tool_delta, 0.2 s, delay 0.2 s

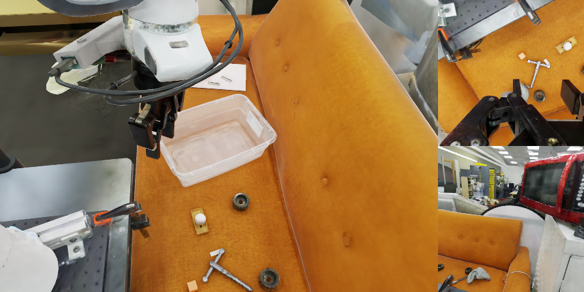R -97 398 313, -13 98 -15, 32 19 93, 49. Camera 984, 0 79 61, 100 0 0

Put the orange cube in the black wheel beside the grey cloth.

R485498560496506515501
